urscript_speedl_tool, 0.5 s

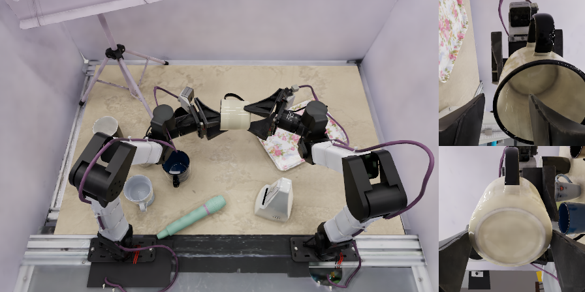R 87 742 494, -90 1 43, 0 100 -3, 83. L 22 775 495, 92 2 39, 2 -100 1, 46. Camera 966, 0 88 47, 100 0 0

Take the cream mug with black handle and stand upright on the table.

speedl(in_tool([-0.001, 0.001, 0.000, 0.00, 0.02, -0.01]), a=5) # right
rq_move(130) # right
speedl(in_tool([0.000, -0.001, 0.003, 0.01, 0.00, -0.01]), a=5) # left
rq_move(255) # left
